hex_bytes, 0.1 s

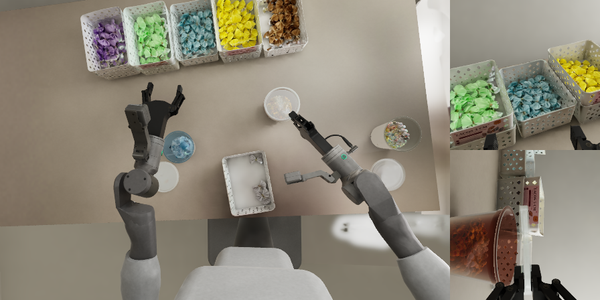R 106 750 108, -64 19 75, -11 -98 16, 7. L -231 669 172, 12 27 96, 99 -2 -12, 72. Camera 860, -11 99 2, 99 11 0

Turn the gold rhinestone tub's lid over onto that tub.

7FC7DA80E800800800FFF800800800800800800000
